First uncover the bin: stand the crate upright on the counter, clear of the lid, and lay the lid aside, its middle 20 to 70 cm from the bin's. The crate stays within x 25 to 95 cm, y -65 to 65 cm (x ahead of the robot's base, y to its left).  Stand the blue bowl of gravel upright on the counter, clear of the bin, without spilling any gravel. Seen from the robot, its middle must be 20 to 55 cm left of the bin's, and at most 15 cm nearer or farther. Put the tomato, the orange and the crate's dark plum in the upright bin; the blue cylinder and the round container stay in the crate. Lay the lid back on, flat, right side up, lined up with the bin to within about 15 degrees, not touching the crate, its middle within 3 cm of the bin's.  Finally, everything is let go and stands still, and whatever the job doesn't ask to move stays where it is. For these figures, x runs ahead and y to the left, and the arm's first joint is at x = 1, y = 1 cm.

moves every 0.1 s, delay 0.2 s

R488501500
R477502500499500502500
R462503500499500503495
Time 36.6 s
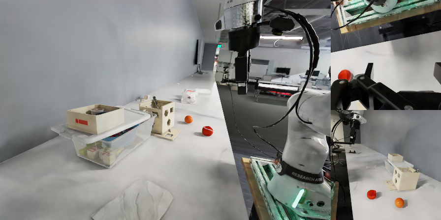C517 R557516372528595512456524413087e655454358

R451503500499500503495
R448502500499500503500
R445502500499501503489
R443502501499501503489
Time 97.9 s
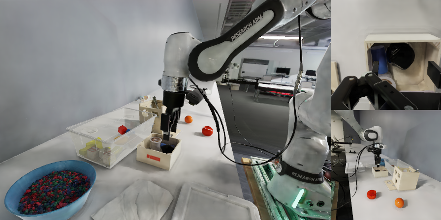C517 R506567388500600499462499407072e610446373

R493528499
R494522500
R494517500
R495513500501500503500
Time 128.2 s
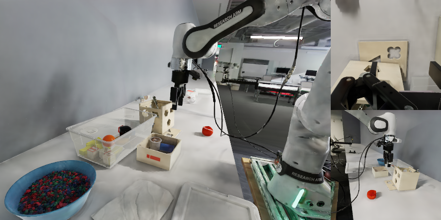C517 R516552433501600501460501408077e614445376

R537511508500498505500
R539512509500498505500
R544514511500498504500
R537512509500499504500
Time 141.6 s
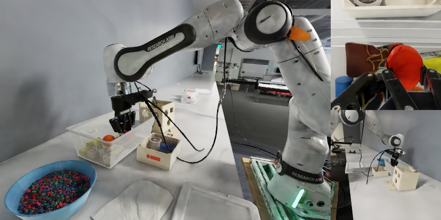C517 R463577400516598492462499408038e564470389

R495515500
R496512499
R496509499501501502531
R496508500501501502531
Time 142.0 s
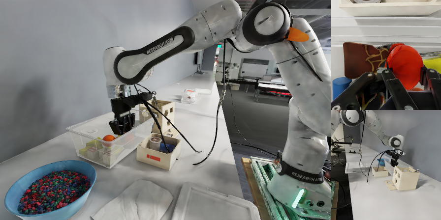C517 R463580400516598492462499408038e563471389

R496507500501501502531
R496507500501501502522
R496507499501501502514
R498506499501501501505
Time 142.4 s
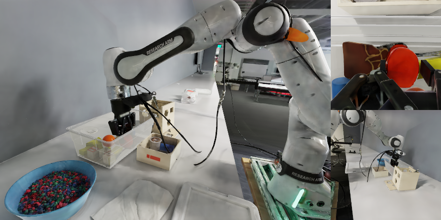C517 R463580400515599493461499408058e563471389

R499503499
hold
hold
hold
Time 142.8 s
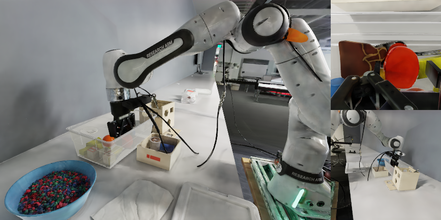C517 R462582400514599493461499408068e563472389

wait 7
R500487501
R500475500
R502455499501495500500
R506440497502490500500
R515429488503484499500
R523426480503480499500
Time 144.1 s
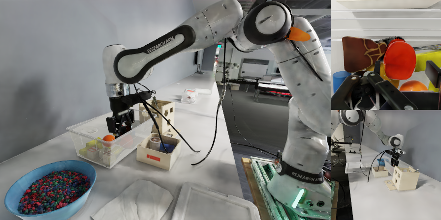C517 R460576400512599495461500408068e565470388

R531440473503479499500
R537456469503480499500
R543471468504481498500
R537484477503486497500
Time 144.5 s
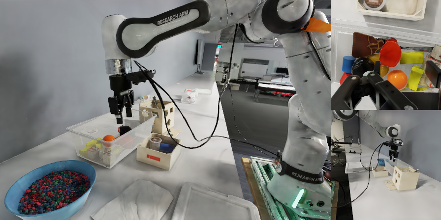C517 R463555395510599501477503403068e572462384

R539491476503486497500
R540496475503485498500
R543497470503483499500
R535498476502486500500
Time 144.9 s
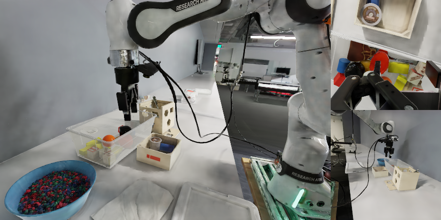C517 R471549387511599506490507401068e581456379

R535499475503485501500
R536502474503484501500
R538505470504482501500
R532504476503485501500
